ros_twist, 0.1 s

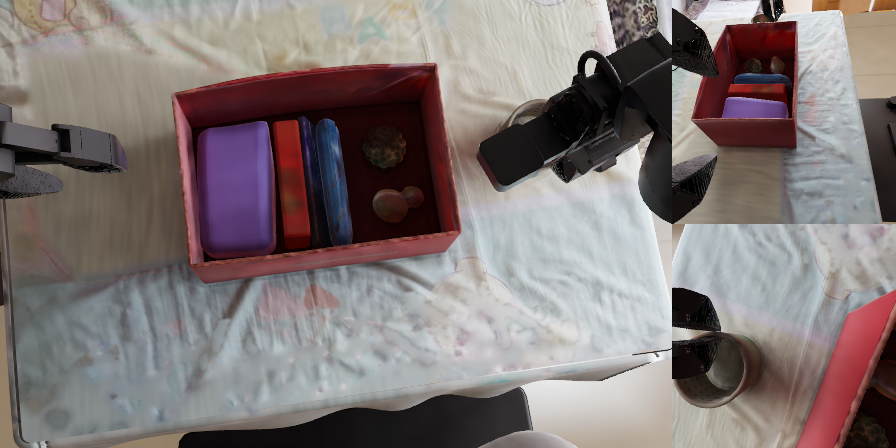R 424 -259 55, 1 0 -100, 94 35 1, 6. L 423 213 252, -1 -50 -87, 2 87 -50, 75. Camera 200 24 1014, 19 -3 -98, -14 -99 0

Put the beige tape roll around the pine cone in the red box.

right_twist: {linear: {x: -0.005, y: -0.003, z: 0.077}, angular: {x: 0.00, y: 0.00, z: 0.00}}
right_gripper: {position: 0.000}
left_twist: {linear: {x: 0.000, y: 0.000, z: 0.000}, angular: {x: 0.00, y: 0.00, z: 0.00}}
left_gripper: {position: 0.077}
